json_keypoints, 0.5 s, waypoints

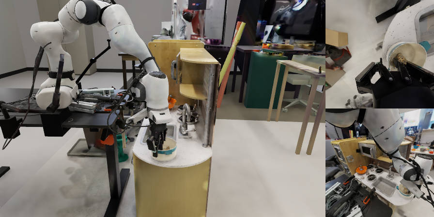R 568 -338 50, -1 0 -100, 36 93 0, 44. Camera 664 -1162 564, -8 93 -35, 100 9 0
{"arm": {"points": [568.9, -337.8, 169.7, 556.7, -368.0, 49.8, 579.8, -308.1, 49.6]}}

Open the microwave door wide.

{"arm": {"points": [564.9, -323.1, 236.7, 554.0, -353.1, 116.7, 576.2, -293.4, 116.6]}}
